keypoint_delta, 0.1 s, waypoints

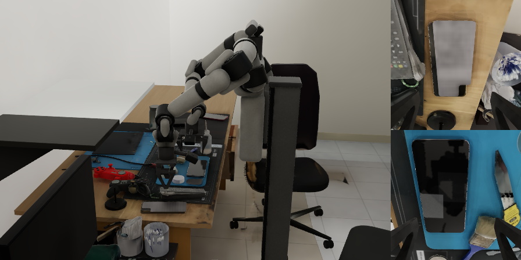R -14 746 1775, 0 100 1, -100 0 9, 85. L -101 713 1434, -1 100 0, 0 0 -100, 78. Camera 824, 0 34 94, 100 0 0

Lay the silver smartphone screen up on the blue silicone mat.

R499500501504499496495499498 L501500502503499493503500502
